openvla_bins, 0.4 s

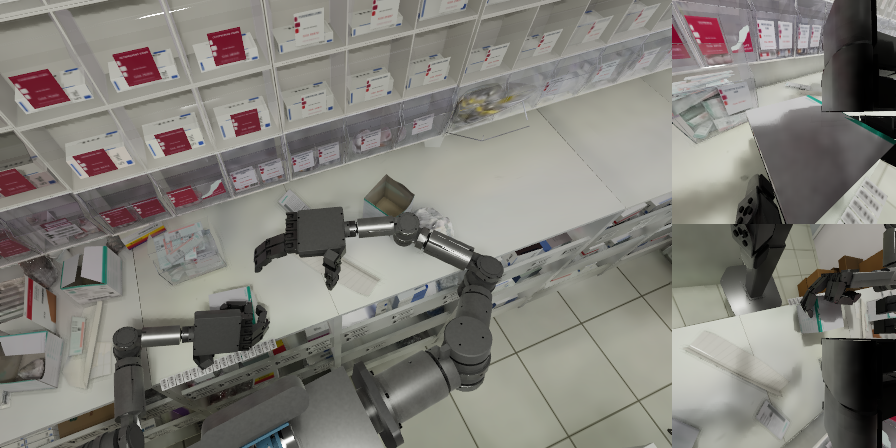R -72 123 1123, -2 64 77, 76 51 -41, 162, tips -101 2 163, -212 -170 119, -192 -197 120, -51 -80 42, -35 -101 40. L -324 288 1240, -25 -32 91, 83 -56 2, 102, tips -103 16 159, -166 149 133, -134 161 140, -46 84 41, -29 104 41. Camera 1305, 0 -53 -85

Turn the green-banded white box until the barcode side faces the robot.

128 128 128 128 128 128 254 128 128 128 128 128 128 128 128 128 128 128 128 128 128 128 127 127 125 127 125 122 133 128 128 128 128 128 128 128 128 128 128 128 128 128 128 128
